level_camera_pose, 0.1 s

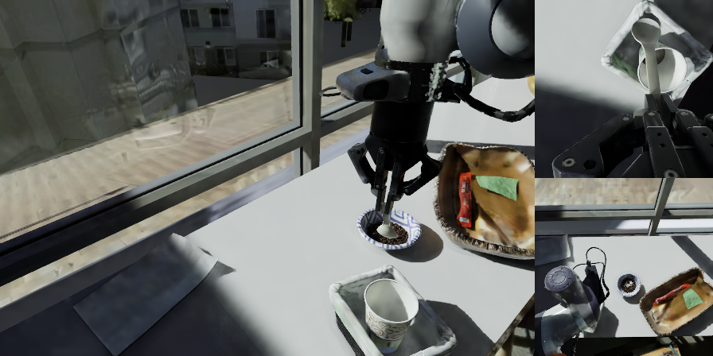R 160 354 433, -6 99 -11, 83 -1 -56, 10. Camera 649, -3 56 83, 100 6 0
R540588358494599489583499444010

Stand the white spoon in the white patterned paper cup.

R540589342481593469586500449000
